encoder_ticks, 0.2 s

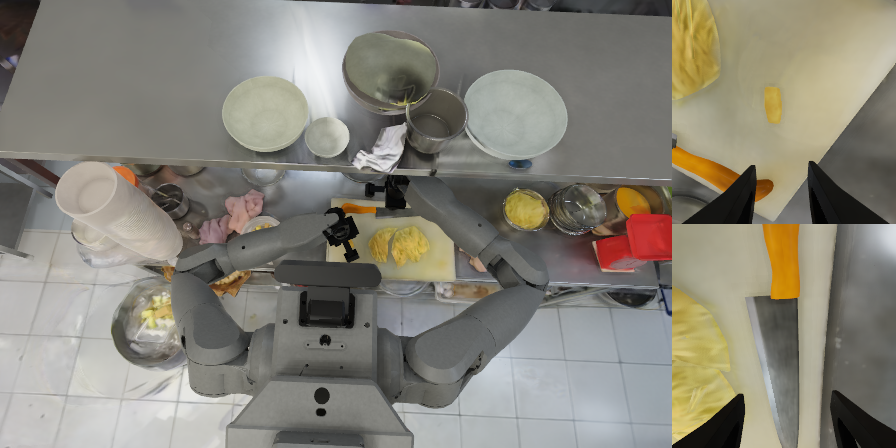R joints -51 -50 69 99 18 -46 80, 543 -203 131, -1 2 -100, 100 -1 -1, 53. L joints 37 31 -67 -115 -46 6 90, 403 -38 138, 8 -15 -99, -42 89 -17, 32. Camera 24 -9 1409, 32 0 -95, 4 -100 1
1468,1478,2838,3172,2252,1526,2960,53,2470,2396,1287,744,1527,2111,3070,32

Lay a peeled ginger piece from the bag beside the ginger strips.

done
